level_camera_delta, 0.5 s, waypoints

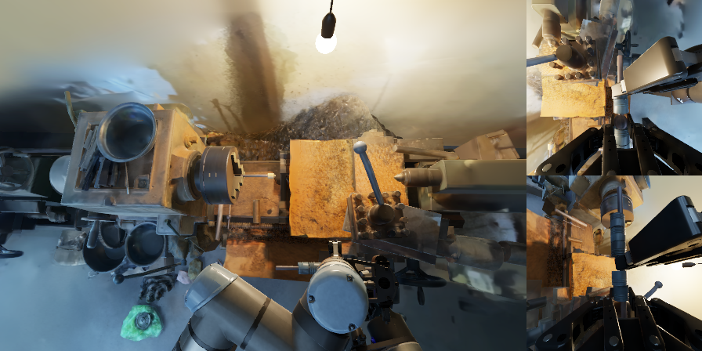R 144 679 -86, -23 62 75, 7 -76 64, 29. L 91 666 -79, 13 99 -1, -2 0 -100, 25. Camera 1050, -13 97 23, 99 13 0

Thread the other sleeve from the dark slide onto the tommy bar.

R500500499500500500514 L500500500500500500476
